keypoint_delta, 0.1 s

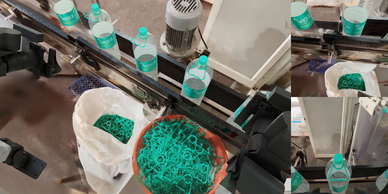R 304 491 187, 55 39 74, 81 -2 -59, 69. L -356 617 443, 32 66 68, 90 2 -44, 73. Camera 847, 0 89 45, 100 0 0

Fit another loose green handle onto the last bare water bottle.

R492500486502503496495503502 L500500500500500500500500500
